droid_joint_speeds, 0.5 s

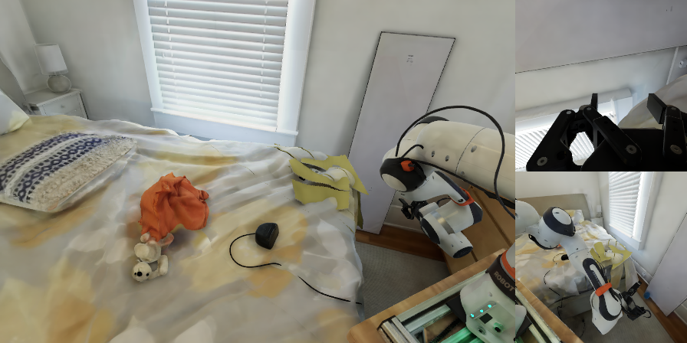R joints 10 94 -36 -109 -157 87 144, 520 -368 -19, 95 -31 -5, 3 22 -97, 70. Camera -68 646 712, 75 -35 -56, -40 -91 4

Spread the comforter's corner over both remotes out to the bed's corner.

[0.01, 0.01, -0.01, 0.00, 0.01, 0.01, 0.01, 0.20]
